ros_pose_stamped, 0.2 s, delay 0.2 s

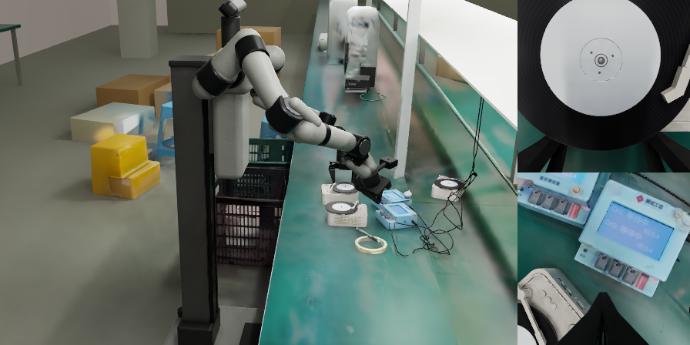R 506 -68 89, 30 42 -86, 74 -66 -7, 0. L 397 192 30, 0 -25 -97, -100 -7 2, 60. Base. Camera 374 -1905 840, -13 93 -34, 99 13 0
right_pose: {position: {x: 0.5064, y: -0.0684, z: 0.0888}, orientation: {x: -0.883, y: -0.386, z: -0.229, w: 0.137}}
right_gripper: {position: 0.0000}
left_pose: {position: {x: 0.3973, y: 0.1923, z: 0.0296}, orientation: {x: 0.728, y: -0.674, z: 0.083, w: 0.093}}
left_gripper: {position: 0.0596}
base: {forward: 0.0000, left: 0.0000, turn_left: 0.000}

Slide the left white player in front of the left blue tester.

right_pose: {position: {x: 0.5223, y: -0.0663, z: 0.0688}, orientation: {x: -0.868, y: -0.415, z: -0.249, w: 0.111}}
left_pose: {position: {x: 0.3956, y: 0.1507, z: 0.0294}, orientation: {x: 0.755, y: -0.644, z: 0.088, w: 0.088}}
left_gripper: {position: 0.0592}
base: {forward: 0.0000, left: -0.0001, turn_left: 0.000}
